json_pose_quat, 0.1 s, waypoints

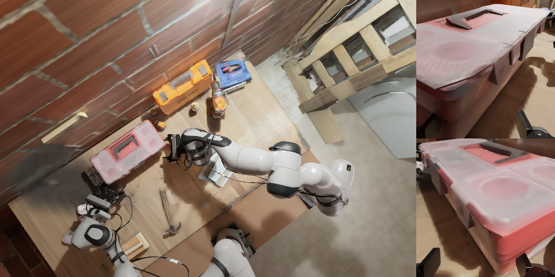R 638 257 79, 48 74 -48, 83 -55 -1, 90. L 647 553 82, 43 -78 -46, -86 -50 3, 90. Camera 449 85 1373, 6 -5 -100, -61 -79 0
{"right": {"position": [0.638, 0.257, 0.079], "rotation": [0.247, -0.759, -0.402, -0.448], "gripper": 0.090}, "left": {"position": [0.647, 0.553, 0.082], "rotation": [0.272, 0.744, -0.419, 0.444], "gripper": 0.090}}

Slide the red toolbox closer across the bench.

{"right": {"position": [0.590, 0.290, 0.108], "rotation": [0.257, -0.749, -0.401, -0.460], "gripper": 0.089}, "left": {"position": [0.620, 0.516, 0.102], "rotation": [0.308, 0.705, -0.458, 0.446], "gripper": 0.089}}
